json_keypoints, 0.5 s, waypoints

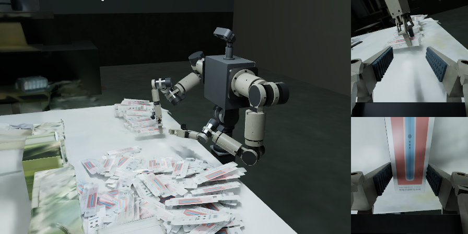R 373 -185 59, -10 6 -99, -19 -98 -4, 49. L 344 2 119, 17 -96 -24, -96 -11 -25, 53. Camera 944 1677 861, -32 -88 -34, -94 34 0
{"right": {"points": [385.5, -192.8, 178.4, 379.5, -151.5, 60.7, 366.7, -218.8, 57.8]}, "left": {"points": [323.7, 116.5, 147.8, 309.3, -2.3, 110.1, 379.7, 5.9, 128.4]}}

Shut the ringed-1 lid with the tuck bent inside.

{"right": {"points": [384.7, -196.2, 164.9, 375.2, -163.8, 46.6, 368.9, -217.2, 44.7]}, "left": {"points": [323.8, 116.4, 148.1, 309.3, -2.6, 110.6, 380.2, 5.9, 128.8]}}
